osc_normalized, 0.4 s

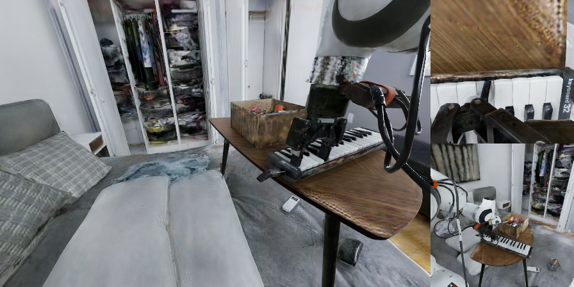R 408 137 39, -2 14 -99, -13 98 14, 87. Camera 129 445 258, 87 -27 -41, -31 -95 -4

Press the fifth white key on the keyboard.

[0.009, -0.073, 0.202, 0.000, 0.000, 0.000, -1.00]
